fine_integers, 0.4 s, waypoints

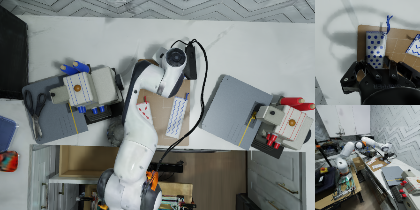R 730 -108 18, 1 0 -100, -99 -13 -1, 65. Camera 536 -60 1147, 3 0 -100, 7 -100 0
72955,-10804,1826,-23535,20667,-75,6549

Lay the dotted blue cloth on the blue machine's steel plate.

69121,-9960,15204,-23514,20765,31,2568
